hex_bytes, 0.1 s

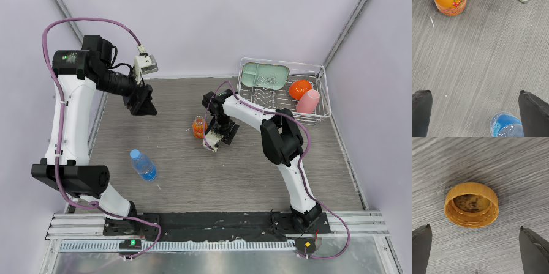R 66 813 496, 2 100 -3, -89 3 46, 62. L -180 519 425, 71 66 25, 39 -8 -92, 61. Camera 852, -2 87 50, 100 2 0

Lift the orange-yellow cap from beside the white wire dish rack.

8027FD82D8008008004AC80080080080080080049F
